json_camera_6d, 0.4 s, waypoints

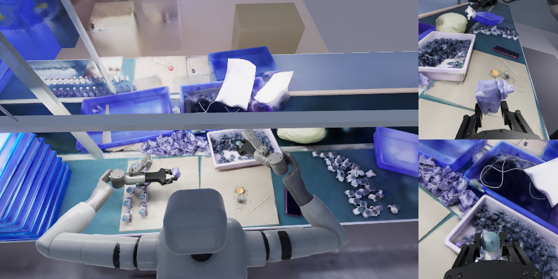R 142 19 1100, -50 -30 81, 73 -65 21, 28. L -167 176 1105, 96 -2 27, 22 64 -74, 30. Camera 1209, 0 -53 -85
{"right": {"position": [0.142, 0.019, 1.100], "rotation": [-0.464, -0.697, -0.548, 0.732, -0.650, 0.207], "gripper": 0.028}, "left": {"position": [-0.167, 0.176, 1.105], "rotation": [0.163, -0.771, -0.616, 0.221, 0.637, -0.739], "gripper": 0.030}}

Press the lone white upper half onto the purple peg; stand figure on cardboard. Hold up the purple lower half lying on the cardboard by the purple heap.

{"right": {"position": [0.040, -0.003, 1.091], "rotation": [-0.591, -0.605, -0.534, 0.516, -0.792, 0.326], "gripper": 0.000}, "left": {"position": [-0.152, 0.153, 1.114], "rotation": [-0.134, -0.930, -0.342, 0.245, 0.304, -0.921], "gripper": 0.000}}
